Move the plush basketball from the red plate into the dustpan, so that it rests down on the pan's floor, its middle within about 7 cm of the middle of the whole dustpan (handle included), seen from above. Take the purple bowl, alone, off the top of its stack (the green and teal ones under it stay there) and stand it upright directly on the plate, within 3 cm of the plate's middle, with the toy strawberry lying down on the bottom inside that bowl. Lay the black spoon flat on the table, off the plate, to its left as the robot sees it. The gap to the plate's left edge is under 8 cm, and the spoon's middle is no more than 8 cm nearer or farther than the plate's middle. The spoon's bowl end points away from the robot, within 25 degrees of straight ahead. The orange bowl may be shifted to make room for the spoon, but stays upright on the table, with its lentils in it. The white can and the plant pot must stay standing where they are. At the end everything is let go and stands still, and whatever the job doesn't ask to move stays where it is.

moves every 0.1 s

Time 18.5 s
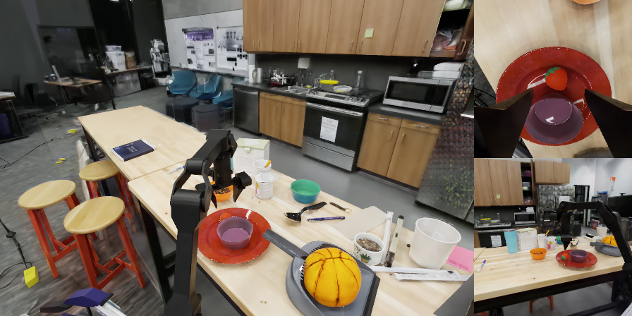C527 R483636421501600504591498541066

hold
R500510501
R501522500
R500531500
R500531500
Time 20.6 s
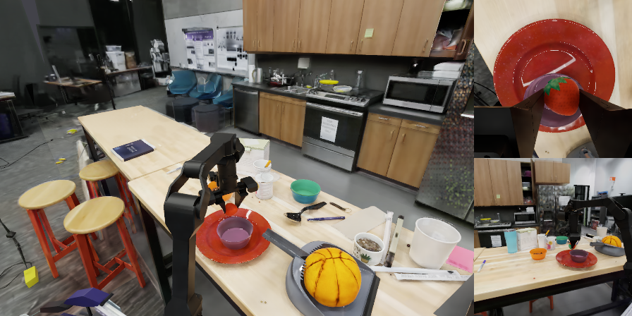C527 R488635408501600504592498540035

R513512468
R510519478
R504526489
R502527496
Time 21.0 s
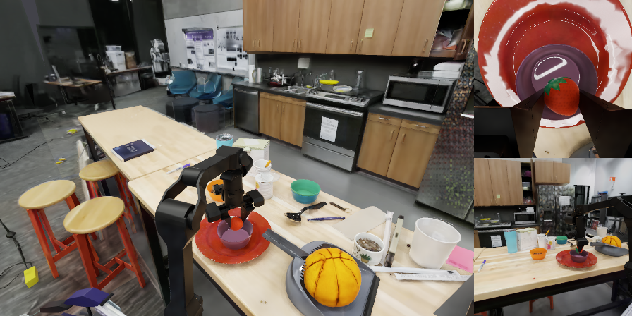C527 R492643400500600504592498540035

R500527500
R500525501
R500517500
R500508500
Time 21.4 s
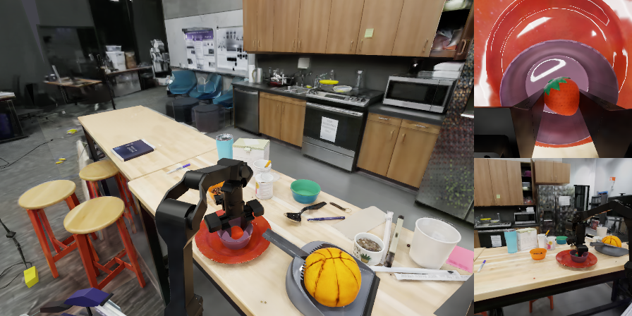C527 R492651400501600504592498540035

R501502501500500499522
R500500501500500499522
R500500500500500500521
hold
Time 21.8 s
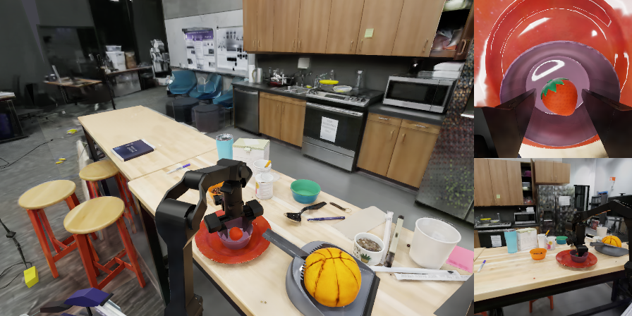C527 R491651400501600504592497540057

hold
hold
hold
R500487500
R500474500501500499500
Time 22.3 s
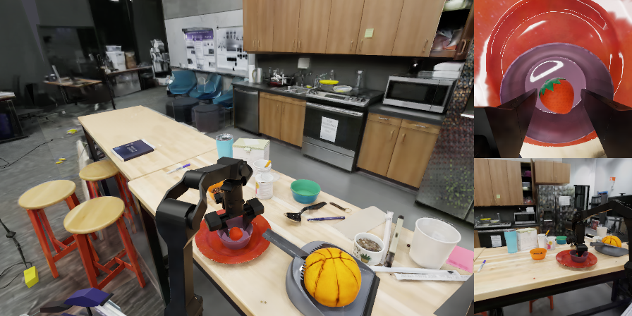C527 R492648401501600505592497540056

R502460501503501499500
R503453501504503499500
R514455505506511498471
R524462508508519497471
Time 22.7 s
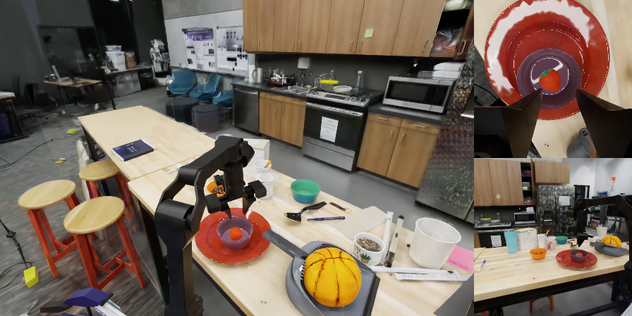C527 R495631402504599511595493531032

R532478510509526498484
R534489512509528498506
R535497512509529498500
R534499512509528498500
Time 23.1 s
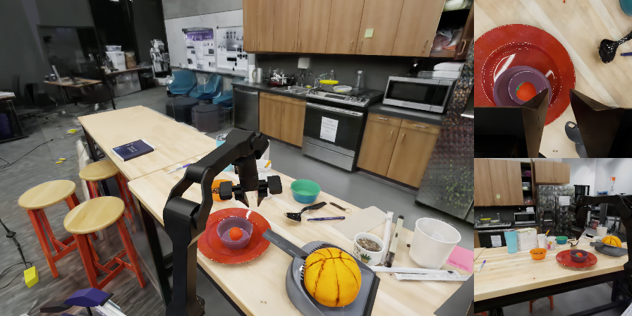C527 R508627407513597519599488492027

R534500512509528499500
R534500513510529499500
R534500512509529498500
R533500511509529498500
